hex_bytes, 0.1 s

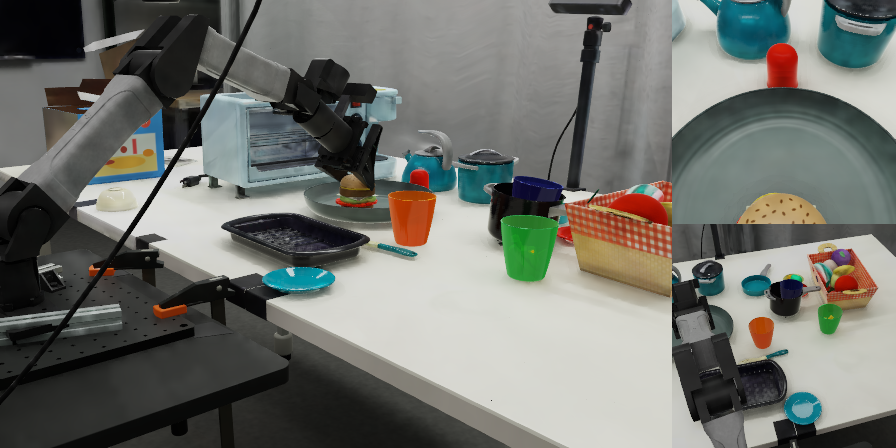R 38 266 1302, 55 58 60, 73 0 -68, 59. Camera 328, 0 26 97, 100 0 0

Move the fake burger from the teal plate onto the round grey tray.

800800800800800800C0E
